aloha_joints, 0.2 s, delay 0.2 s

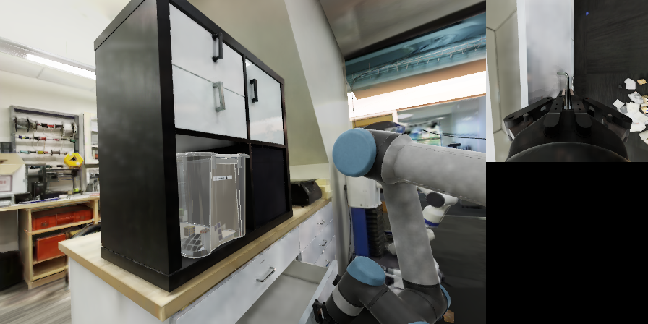R joints -207 -19 115 -217 -87 68, 571 -131 -246, 47 -19 -86, -87 4 -49, 8. Camera 398 527 281, 55 -83 4, -83 -55 -6
[-3.619, -0.329, 2.014, -3.793, -1.525, 1.194, 0.09]

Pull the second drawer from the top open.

[-3.639, -0.355, 2.098, -3.786, -1.542, 1.163, 0.00]
